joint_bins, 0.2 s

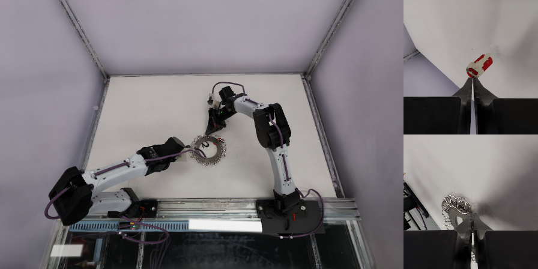R joints 24 133 97 -38 -46 14, 362 -8 20, -11 72 -68, 23 -65 -72, 2. L joints -49 68 36 -30 -33 46, 241 204 91, 68 6 -74, -73 -4 -68, 2. Camera -178 8 951, 49 1 -87, 0 -100 -1

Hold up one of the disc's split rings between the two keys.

130 113 113 143 136 134 0 132 123 133 120 130 132 0
